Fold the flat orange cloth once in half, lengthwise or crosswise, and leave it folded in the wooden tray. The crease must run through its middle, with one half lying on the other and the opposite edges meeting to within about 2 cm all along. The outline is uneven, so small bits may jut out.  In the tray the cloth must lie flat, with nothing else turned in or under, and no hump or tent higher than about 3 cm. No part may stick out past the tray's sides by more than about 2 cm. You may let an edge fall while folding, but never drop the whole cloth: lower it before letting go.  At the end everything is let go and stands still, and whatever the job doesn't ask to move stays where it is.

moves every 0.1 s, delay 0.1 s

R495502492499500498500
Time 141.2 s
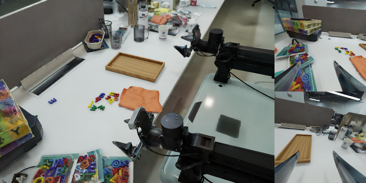C541 R549633504416507554552484584088 L483639362409521535535495593088

R490504484499499496500
R487503478498501494491
R485501476498502494491
R484500475498503494495
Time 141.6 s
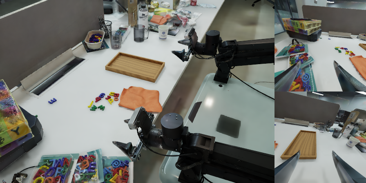C541 R545637496415517550547480586082 L483639362409521535535495593088

R484500475498503494492
R483500473497503495493
R482502472496503495500
R489500484497503498500
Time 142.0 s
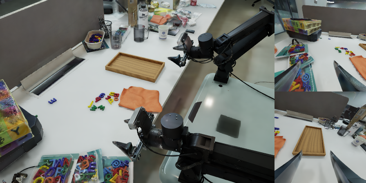C541 R538639484418529549544476587073 L483639362409521535535495593088

R489501484497502497493
R486503477498502494493
R482506470497501492500
R491505483498502495500
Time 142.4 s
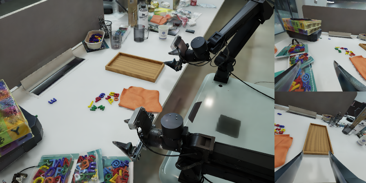C541 R532641474420537548541475588067 L483639362409521535535495593088

R491504483498502495492
R486504477498501493492
R483506471498500492500
R490505482498501495500
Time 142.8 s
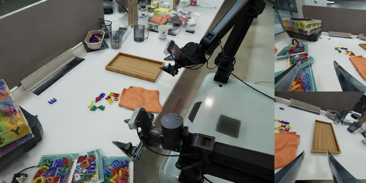C541 R526643465424546547539474588060 L483639362409521535535495593088

R491506481498501494493
R486506475498500492493
R483508470498499491500
R491505482499500494500
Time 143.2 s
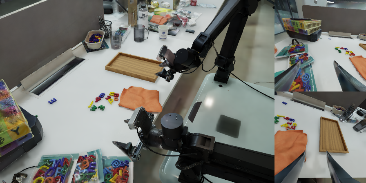C541 R520646455429554545536473589053 L483639362409521535535495593088

R492505482498500494493
R487506475498500492493
R484508469498499490500
R492505482499500493500
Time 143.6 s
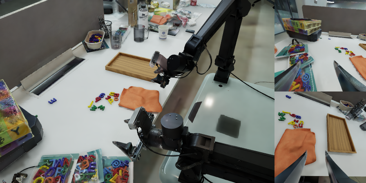C541 R514648446434562543533472590047 L483639362409521535535495593088

R492505482499500493493
R487506476499500492493
R484508469498499491500
R492505482499499493500
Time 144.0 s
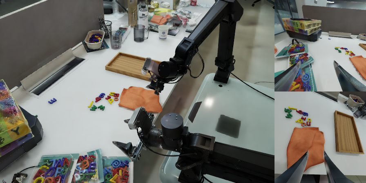C541 R508651436440569540529472591041 L483639362409521535535495593088

R493507483499500493495
R489509477499500491495
R487512474498499489500
R491514479499499489500
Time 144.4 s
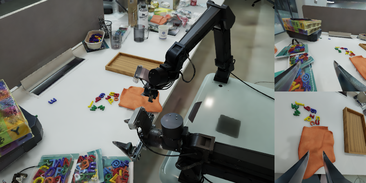C541 R503655426447576538526472593036 L483639362409521535535495593088

R494514484499499490500
R497512489499499491500
R497509492499500493500
R498506494500500495500
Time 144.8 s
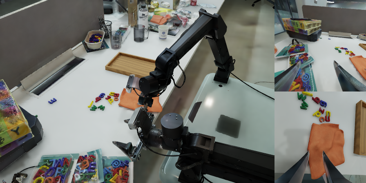C541 R499660419456583534521472594036 L483639362409521535535495593088

R500504496501500496500
R500503497500500496500
R499503497500500497500
R499504497500500497500
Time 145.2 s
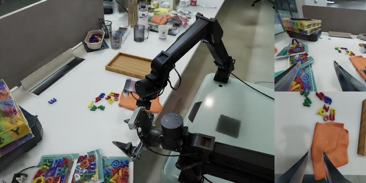C541 R498663417460585533520473594036 L483639362409521535535495593088

R499503497501499496500
R500503497501499496500
hold
R502500502
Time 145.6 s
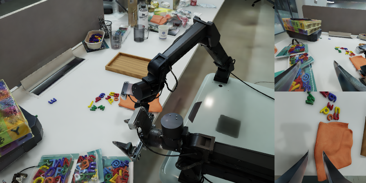C541 R497665415463587532518473594036 L483639362409521535535495593088

R501498502
R501498502
R502498502
R502498502
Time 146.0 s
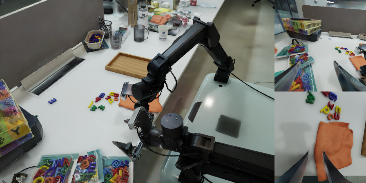C541 R497665415463587532518473594036 L483639362409521535535495593088

R501498501
hold
hold
hold
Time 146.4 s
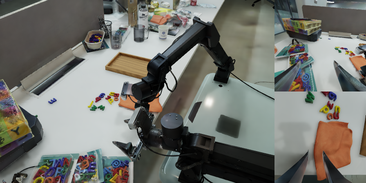C541 R498665415464587533518472594036 L483639362409521535535495593088

hold
R500502500
R499505500
R499507501
R499508501
R499509501
R498508501
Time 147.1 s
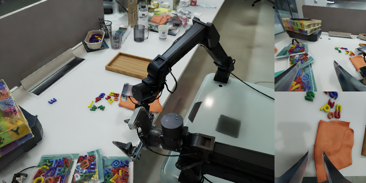C541 R498666415464587533518472594036 L483639362409521535535495593088

R498508501
R498509501
R498508502
R499507502
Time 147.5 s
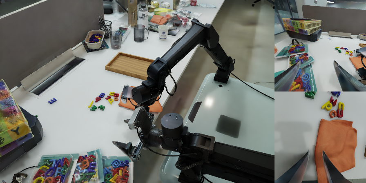C541 R497669415464587533517472594036 L483639362409521535535495593088

R499507502
R499507501
R499507501
R499508501
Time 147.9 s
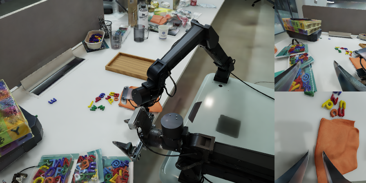C541 R497670415463587533518472594036 L483639362409521535535495593088

R500500500
R500500500
hold
R500502500
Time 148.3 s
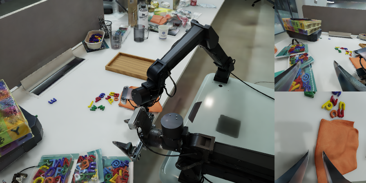C541 R497670415463587533518471594036 L483639362409521535535495593088

R500504500500500500464
R500506500500500500464
R500505500500500500479
R500503500500500500490
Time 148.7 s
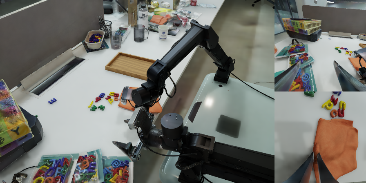C541 R497671415463587534518471594011 L483639362409521535535495593088

R500503500500500500490
R501503500500500500490
R500503500
R501503500
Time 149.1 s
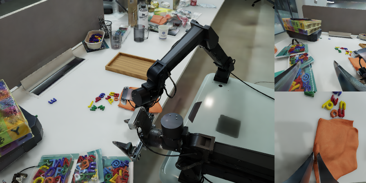C541 R497671415462586534518471594010 L483639362409521535535495593088

R501503500
R501502500
R501502500
R501502500
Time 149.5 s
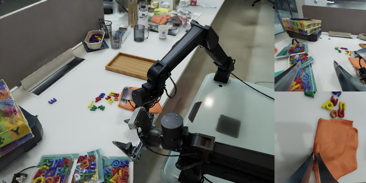C541 R497671415462586534518471594010 L483639362409521535535495593088

R501496501
R501489502498500498490
R503475511498500498490
R504461519
R504452528
R506452534
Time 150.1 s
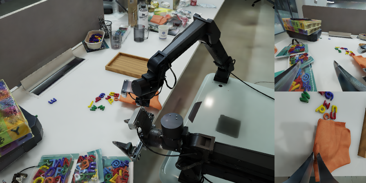C541 R498662420464588532518472594010 L483639362409521535535495593088

R507453536
R507453536
R506462529
R505471522
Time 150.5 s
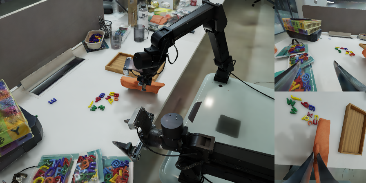C541 R500645434464587532518473594010 L483639362409521535535495593088

R503484510
R501491504
R500495500
R500494500
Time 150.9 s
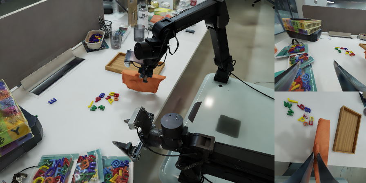C541 R501641438464588532518472594010 L483639362409521535535495593088

R500494500
R500494500
R499495500
R500497500
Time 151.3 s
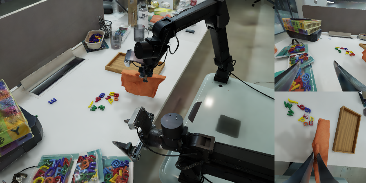C541 R501640438464588532517472595010 L483639362409521535535495593088

hold
hold
hold
hold
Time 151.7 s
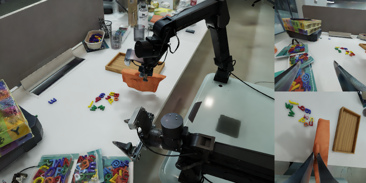C541 R501640438463587532518473595010 L483639362409521535535495593088

R500499507500501500490
R499497513
R492496524500504500490
R486496531500506500490
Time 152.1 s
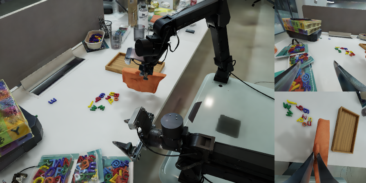C541 R501639441464587533519472594010 L483639362409521535535495593088

R488498524500505500490
R485502522500504499490
R480504523500505499490
R479504525500506499490
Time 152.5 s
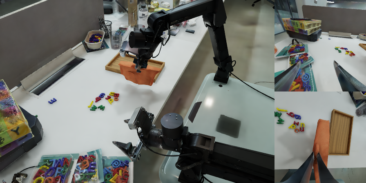C541 R495637451466587535526473593010 L483639362409521535535495593088

R480505526500506499490
R478505526500505499490
R480505523499505499490
R484505527499505499490
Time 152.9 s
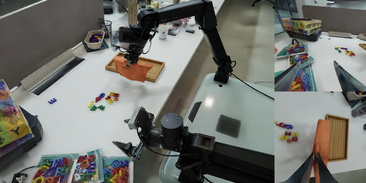C541 R486638462469587538534472590010 L483639362409521535535495593088

R487506530499505499490
R490505523500503499490
R500506524
R507506528
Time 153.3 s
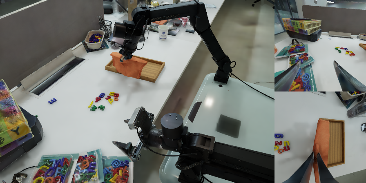C541 R482640472472587540539472588010 L483639362409521535535495593088

R505502523
R505502525
R509508526
R506507521
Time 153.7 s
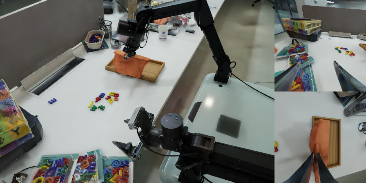C541 R486642482473587540538471588010 L483639362409521535535495593088

R505509523
R507514524
R505511519
R503512518
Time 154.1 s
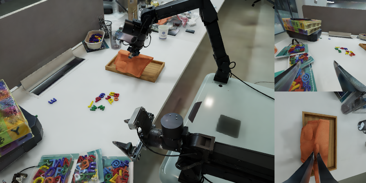C541 R491647492473588540538471588010 L483639362409521535535495593088

R504515516
R503515515
R501511513
R500510509
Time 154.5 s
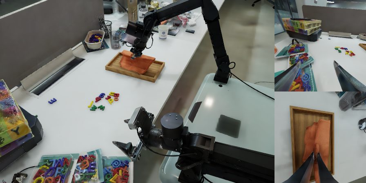C541 R494652499473588540538471588010 L483639362409521535535495593088

R500509507
R500507506
R499505505
R498504504
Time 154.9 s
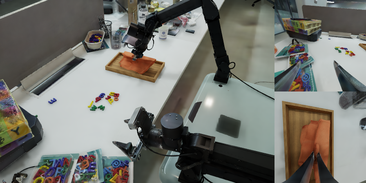C541 R495656501473587540538472588010 L483639362409521535535495593088

R499505504
R499505504
R499505505
R499504503
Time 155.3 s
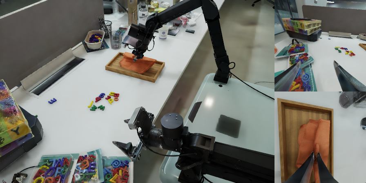C541 R495658503472587540538472588010 L483639362409521535535495593088

R498502501
R498501500
R498500500
R498500500
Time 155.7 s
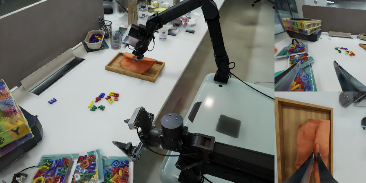C541 R496658504472587540538472588010 L483639362409521535535495593088

R498500500
R498500500
hold
hold
hold
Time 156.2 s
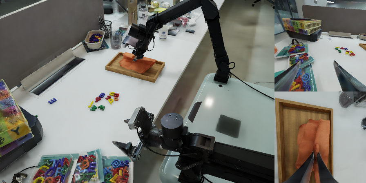C541 R495658504472587539538473588010 L483639362409521535535495593088

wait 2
R497499496
R494498492499501500490
R491501484
R492507479
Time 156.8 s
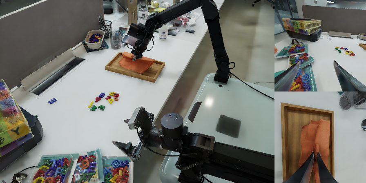C541 R493657502470587539538474589010 L483639362409521535535495593088

R493511479
R494510483
R496508489
R497509492
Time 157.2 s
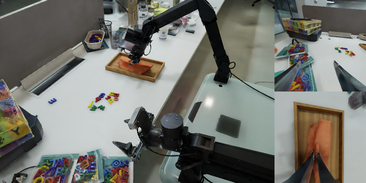C541 R490660494471588538538475589010 L483639362409521535535495593088

R498510494
R498510495
R498509496
R499508497
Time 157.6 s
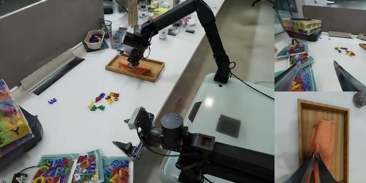C541 R489662491471588538538474589010 L483639362409521535535495593088

R499508497
R499509497
R499509497
R500507498
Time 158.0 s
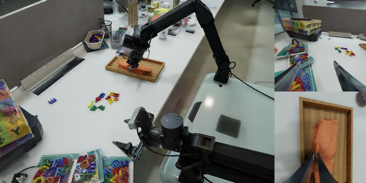C541 R488664490471588538538474589010 L483639362409521535535495593088

R501504500
R501503501
R501503501
R501503501
R501503501
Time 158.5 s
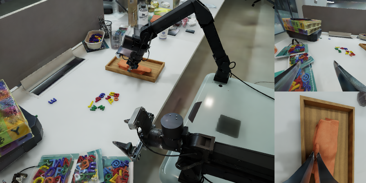C541 R488665490471588538538474589010 L483639362409521535535495593088

R501503500
hold
hold
hold
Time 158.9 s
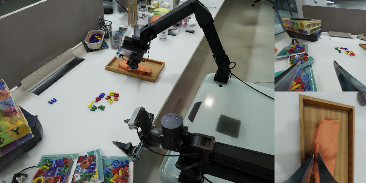C541 R488666490471588539539473588010 L483639362409521535535495593088

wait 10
R500500500500500500515
R500500500500500500515
R500500500500500500511
hold
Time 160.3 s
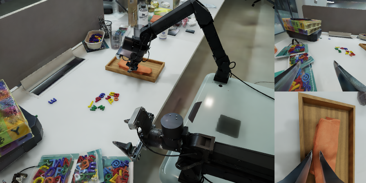C541 R488666490472588539539473588022 L483639362409521535535495593088

hold
hold
hold
R499494500500500501505
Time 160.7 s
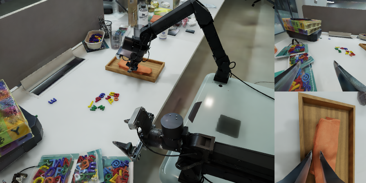C541 R488666490472588539539473588023 L483639362409521535535495593088

R499490500500500501505
R501480501500500501516
R503470502500500501514
R511466505500500501527
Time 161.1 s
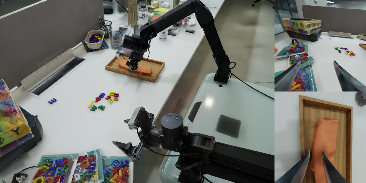C541 R489663490472588539539473588036 L483639362409521535535495593088

R519468508500500500520
R524470510500499500529
R525472511500499499521
R519478508500499500519
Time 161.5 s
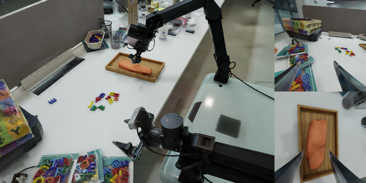C541 R496650493471587540539473588073 L483639362409521535535495593088

R514485505499499500510
R507492502499499500505
R502496500
hold
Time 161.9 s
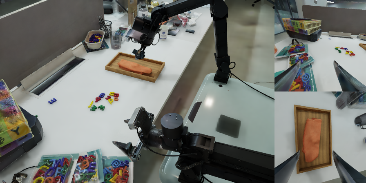C541 R500645495471587539539473588086 L483639362409521535535495593088

hold
hold
hold
hold
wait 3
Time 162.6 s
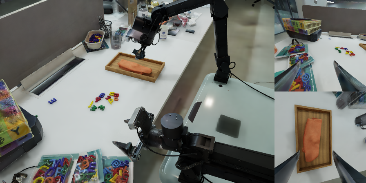C541 R500645495471587539539474588086 L483639362409521535535495593088

hold
hold
hold
hold
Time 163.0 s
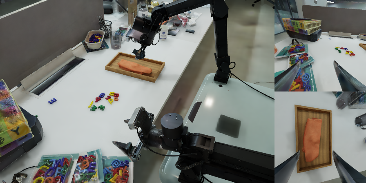C541 R500645495471587539539474588086 L483639362409521535535495593088

hold
hold
hold
hold
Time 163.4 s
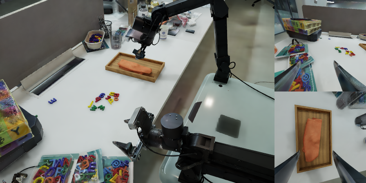C541 R500645494471587539539474588086 L483639362409521535535495593088

hold
hold
hold
hold
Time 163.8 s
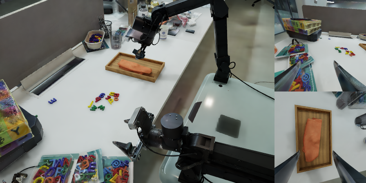C541 R500645495471587539539474588086 L483639362409521535535495593088

done
